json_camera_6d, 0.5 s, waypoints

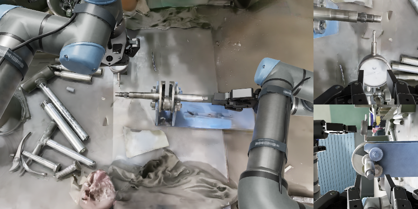R 175 -16 909, -100 -5 2, 0 32 95, 35. L -112 -128 885, -1 32 95, -100 5 -3, 35. Camera 1048, 1 -31 -95
{"right": {"position": [0.175, -0.016, 0.909], "rotation": [0.055, -0.947, 0.318, -0.001, 0.318, 0.948], "gripper": 0.035}, "left": {"position": [-0.112, -0.128, 0.885], "rotation": [0.056, 0.947, -0.317, -0.998, 0.050, -0.026], "gripper": 0.035}}

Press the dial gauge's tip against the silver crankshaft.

{"right": {"position": [0.150, -0.018, 0.907], "rotation": [0.056, -0.947, 0.316, 0.000, 0.316, 0.949], "gripper": 0.035}, "left": {"position": [-0.112, -0.125, 0.895], "rotation": [0.056, 0.947, -0.318, -0.998, 0.050, -0.026], "gripper": 0.035}}
